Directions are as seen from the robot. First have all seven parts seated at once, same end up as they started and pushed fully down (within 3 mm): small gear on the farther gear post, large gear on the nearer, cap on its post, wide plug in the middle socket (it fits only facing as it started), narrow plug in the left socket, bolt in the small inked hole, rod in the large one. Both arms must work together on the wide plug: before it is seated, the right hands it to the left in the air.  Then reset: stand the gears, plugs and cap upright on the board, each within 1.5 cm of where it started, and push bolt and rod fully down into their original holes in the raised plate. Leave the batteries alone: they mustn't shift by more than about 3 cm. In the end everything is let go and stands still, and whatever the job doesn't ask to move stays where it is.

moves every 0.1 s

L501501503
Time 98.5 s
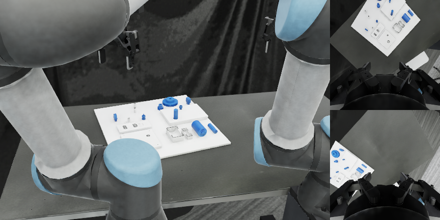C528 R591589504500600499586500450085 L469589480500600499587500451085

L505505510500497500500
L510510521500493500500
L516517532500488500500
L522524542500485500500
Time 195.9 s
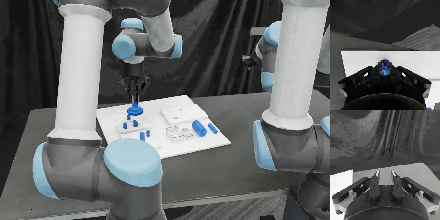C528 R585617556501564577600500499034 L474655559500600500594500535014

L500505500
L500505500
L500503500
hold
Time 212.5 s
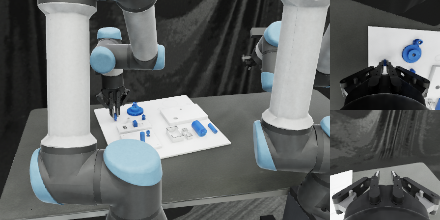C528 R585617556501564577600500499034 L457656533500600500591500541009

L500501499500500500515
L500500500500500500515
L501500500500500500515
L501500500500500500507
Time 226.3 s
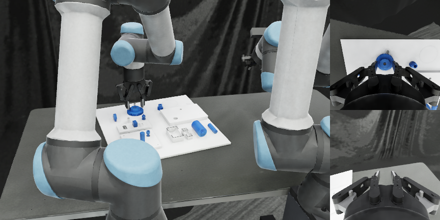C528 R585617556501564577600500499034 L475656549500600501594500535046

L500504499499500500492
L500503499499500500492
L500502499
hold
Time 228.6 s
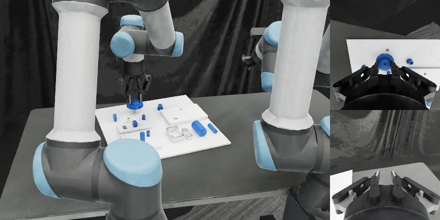C528 R585617556501564577600500499034 L475649548500600499594500535031

L500494501
L500496501
L500497501
L500497500
L500497500
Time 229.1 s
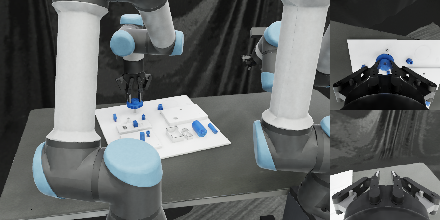C528 R585617556501564577600500499034 L475648548500600500594500535031

hold
hold
hold
L519502514
L563506542
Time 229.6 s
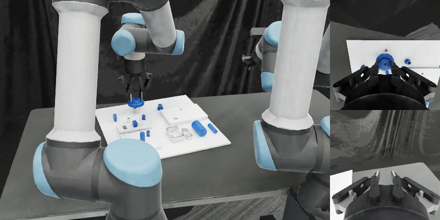C528 R585617556501564577600500499034 L479648552500600500594500535031

L607512563
L604513554
L559509527
L518504506
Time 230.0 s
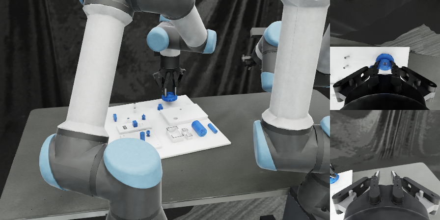C528 R585617556501564577600500499034 L507651568500600500594500535031

L502503499
L502502499
L502502499
L502502499
L501502500
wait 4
L500504500
L500507500
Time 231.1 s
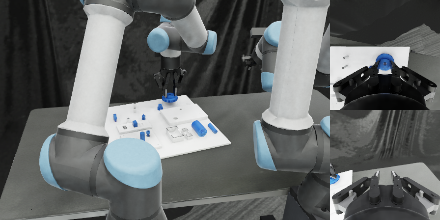C528 R585617556501564577600500499034 L508652568500600500594500535031

L500510500
L500509500
L500507499
L500505499
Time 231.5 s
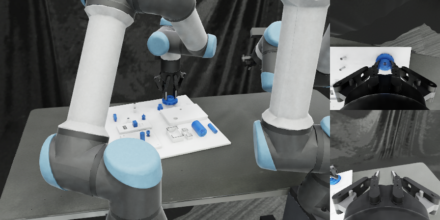C528 R585617556501564577600500499034 L508655568500600500594500535031

L500505499
L500505500
L500504500
L500503500
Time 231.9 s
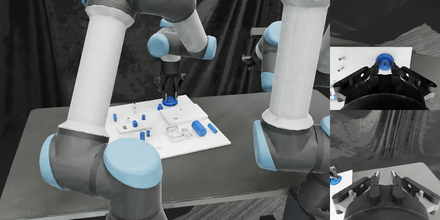C528 R585617556501564577600500499034 L508656568500600500594500535031

hold
L500501500500500500515
L500500499500500500515
L500500499500500500515
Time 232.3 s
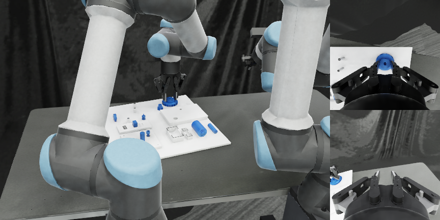C528 R585617556501564577600500499034 L508656568500600500594500535036

L500500500500500500510
hold
hold
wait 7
L500494500500500500489
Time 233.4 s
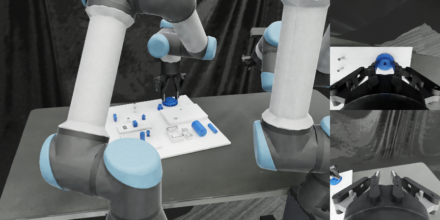C528 R585617556501564577600500499034 L508656567500600500594500535046

L500488500500500500489
L500485500500500500481
L500485500500500500490
L500490500500500500491
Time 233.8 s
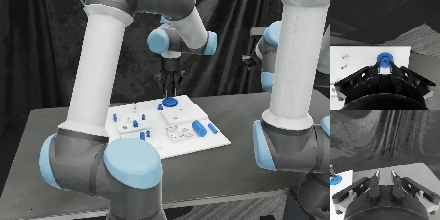C528 R585617556501564577600500499034 L508652567500600499594500535026

L500494500
L500498501
L500498501
hold
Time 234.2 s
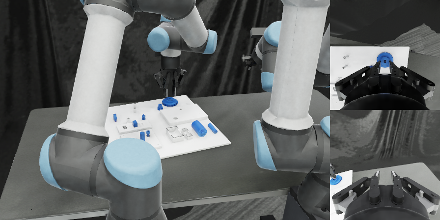C528 R585617556501564577600500499034 L508651568500600500594500535026

hold
hold
L495499494
L482497479
L465495458
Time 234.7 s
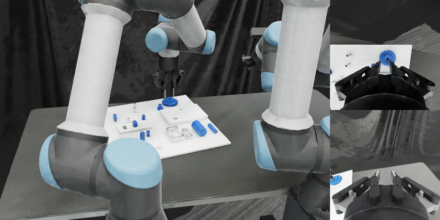C528 R585617556501564577600500499034 L506651565500600499594500535026

L450495438
L444496424
L444498417
L450501418
